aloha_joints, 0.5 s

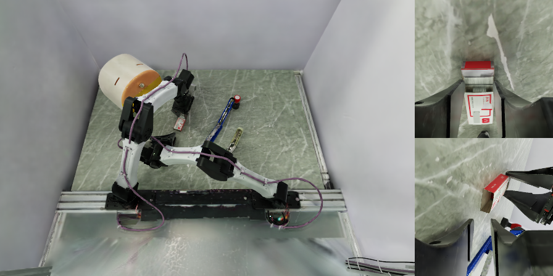R joints 73 152 121 -36 61 -28, 298 147 24, 89 -7 -45, 45 1 89, 22. L joints -27 132 108 -53 -2 -7, 421 104 23, 22 -8 -97, -32 -95 0, 33. Camera -185 -7 936, 46 -1 -89, -1 -100 1
[-0.470, 2.304, 1.883, -0.922, -0.039, -0.121, 0.39, 1.282, 2.646, 2.104, -0.632, 1.058, -0.491, 0.25]

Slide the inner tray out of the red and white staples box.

[-0.468, 2.402, 2.057, -0.996, -0.041, -0.117, 0.36, 1.282, 2.646, 2.104, -0.632, 1.058, -0.491, 0.25]
